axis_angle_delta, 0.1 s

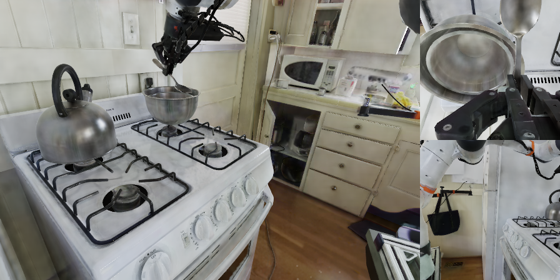R 792 -229 232, 39 -15 -91, 36 93 0, 11. Camera 400 379 330, 33 -84 -42, -92 -38 4

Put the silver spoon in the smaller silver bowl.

position: 3.0 -3.6 0.8; rotation: -0.45 -0.88 0.13 7.7; gripper: 0.0
